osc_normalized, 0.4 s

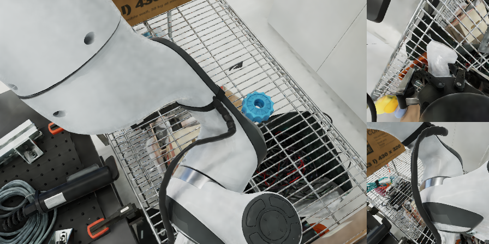R 527 -267 21, -1 1 -100, 75 67 0, 80. Camera 425 -248 703, 18 37 -91, 90 -44 0

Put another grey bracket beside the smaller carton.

[-0.001, 0.003, 0.084, 0.000, 0.002, 0.004, -0.81]
